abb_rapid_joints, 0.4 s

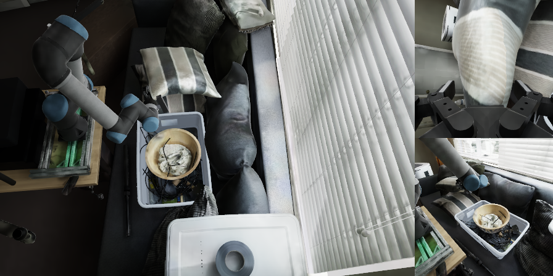R joints -208 -71 128 -98 -41 -71, 407 146 390, -9 90 -43, 28 -39 -88, 85. Camera 649 -805 1712, 3 45 -89, 100 -8 -1
MoveAbsJ [-207.9,-70.6,128.5,-98.4,-41.1,-71.4], vmax, fine, tool0;
g_MoveTo 84.9;

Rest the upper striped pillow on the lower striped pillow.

MoveAbsJ [-213.8,-73.6,127.1,-90.5,-46.0,-76.1], vmax, fine, tool0;
g_MoveTo 85.0;
